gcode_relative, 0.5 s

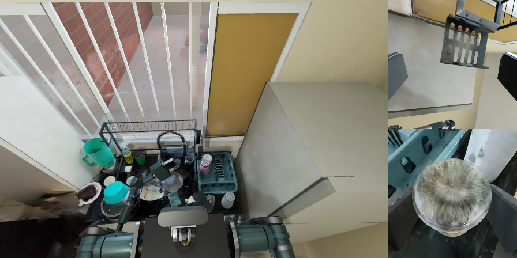R 300 -180 272, 35 -61 -71, -86 -51 1, 54. L 499 83 492, 37 -88 31, 14 38 92, 80. Camera -73 -21 1544, 65 -4 -76, -6 -100 1

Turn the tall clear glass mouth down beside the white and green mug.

T1 G91 G1 X2.6 Y1.8 Z-15.7 A-0.1 B-0.1 C0.0 S12.7
